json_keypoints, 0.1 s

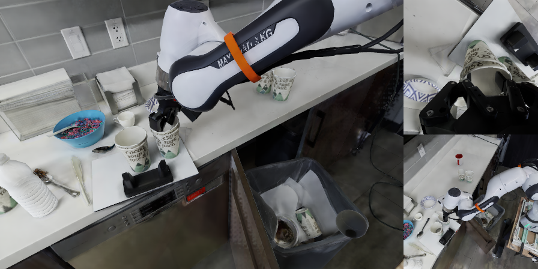R 667 367 118, 31 18 -93, -48 88 0, 52. Camera 160 519 517, 67 -36 -65, -52 -85 -7
{"arm": {"points": [629.9, 345.8, 229.7, 684.6, 335.5, 117.5, 649.8, 398.6, 117.8]}}

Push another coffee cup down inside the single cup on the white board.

{"arm": {"points": [634.8, 345.4, 213.8, 691.5, 335.1, 102.5, 656.8, 399.0, 102.6]}}
